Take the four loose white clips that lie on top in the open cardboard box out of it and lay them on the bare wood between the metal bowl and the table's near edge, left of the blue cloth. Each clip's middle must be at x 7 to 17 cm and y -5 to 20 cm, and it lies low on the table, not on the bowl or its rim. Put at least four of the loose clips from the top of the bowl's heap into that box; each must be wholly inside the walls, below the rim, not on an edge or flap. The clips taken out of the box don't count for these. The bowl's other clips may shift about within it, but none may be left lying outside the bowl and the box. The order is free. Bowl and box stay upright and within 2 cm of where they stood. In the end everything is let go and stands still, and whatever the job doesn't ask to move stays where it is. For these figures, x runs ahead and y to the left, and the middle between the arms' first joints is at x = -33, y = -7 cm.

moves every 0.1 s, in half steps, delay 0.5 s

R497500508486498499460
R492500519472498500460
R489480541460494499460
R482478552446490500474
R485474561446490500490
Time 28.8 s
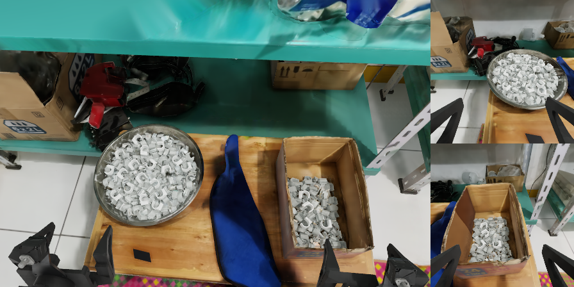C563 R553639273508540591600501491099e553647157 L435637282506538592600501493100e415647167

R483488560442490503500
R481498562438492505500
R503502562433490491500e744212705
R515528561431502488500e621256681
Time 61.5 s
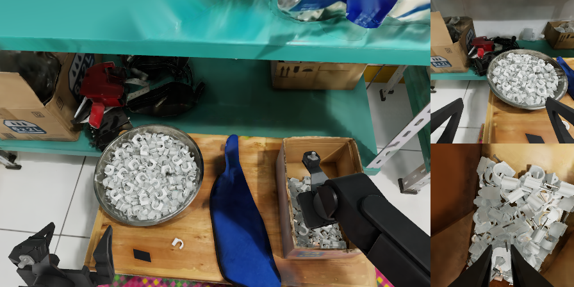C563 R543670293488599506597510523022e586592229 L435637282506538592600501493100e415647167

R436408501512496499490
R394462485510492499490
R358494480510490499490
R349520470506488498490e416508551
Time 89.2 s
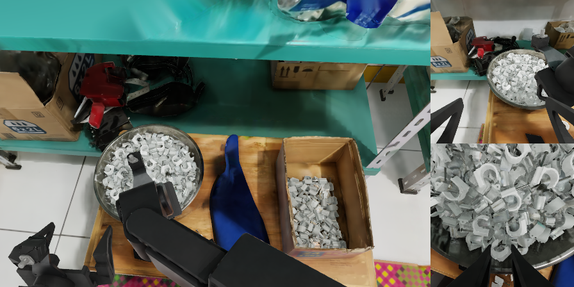C563 R462665296492597522594500534023e526591246 L435637282506538592600501493100e415647167

R619442502504518504490e611488479
R619448504506518505490
R629460501504516502490
R633458507504516502490
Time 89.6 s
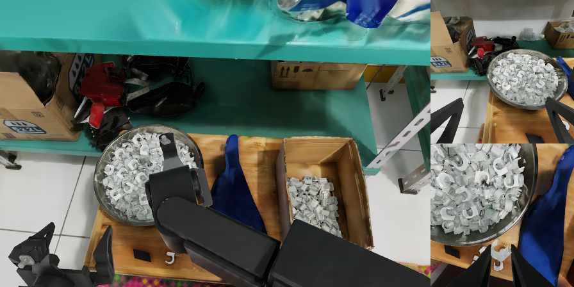C563 R481652299496597524598498521023e543586247 L435637282506538592600501493100e415647167

R633462509504514502490
R635468509506512503490
R623492512504512502490
R614516517504512502490
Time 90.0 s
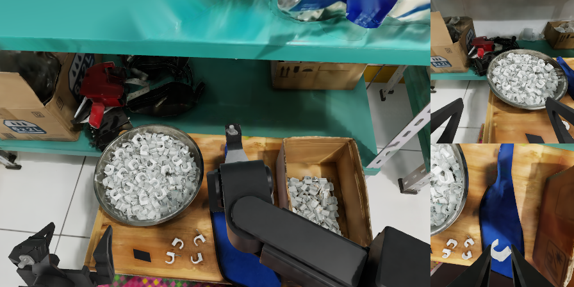C563 R507644298500597525600499507023e565584243 L435637282506538592600501493100e415647167

R570564524502508502490
R548608528498508500490
R530614522494508499490
R508592521496506500490e458556505
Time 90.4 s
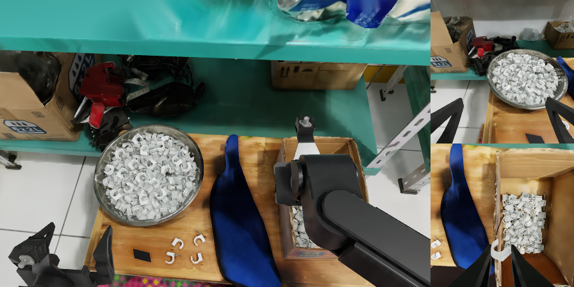C563 R534640299502596526600499498023e583581235 L435637282506538592600501493100e415647167

R496558520e468542505
R503546512500506502490
R507532507
R500524504
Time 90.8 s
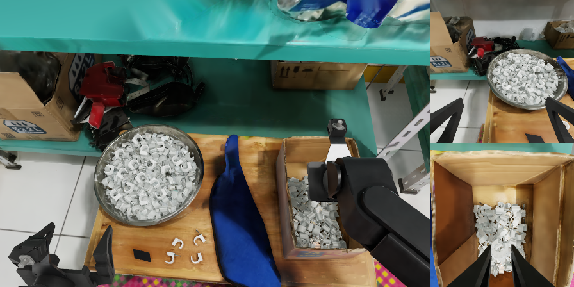C563 R547653304502596529600499496023e587585230 L435637282506538592600501493100e415647167

R494516504
R492514503
R494506504
R496504504
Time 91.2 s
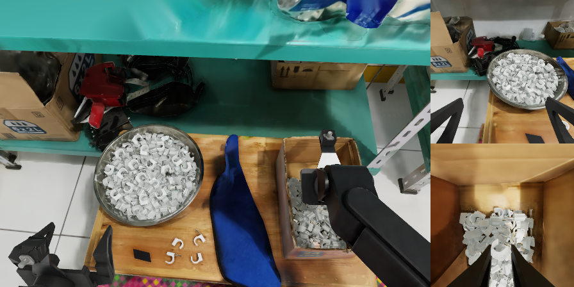C563 R547665306502596528600499495023e582593231 L435637282506538592600501493100e415647167

R494500504500500502514
R494500504500500502512
R494500504500502502509
R494500504
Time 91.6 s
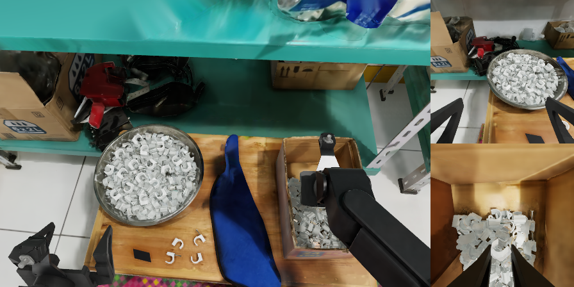C563 R548668306503596528600499495023e581594231 L435637282506538592600501493100e415647167

R494500502
hold
hold
hold
